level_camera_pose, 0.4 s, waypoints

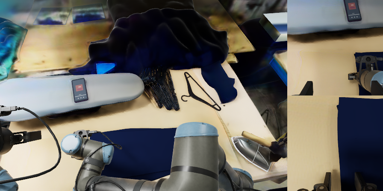R -282 971 296, -2 98 18, 99 0 14, 39. L -396 583 241, -5 88 47, 99 -1 14, 87. Camera 1013, 0 82 57, 100 0 0
R430743324498598518599500514039 L401646310495588547599499514087

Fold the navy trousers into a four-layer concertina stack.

R430744324498598518599500514040
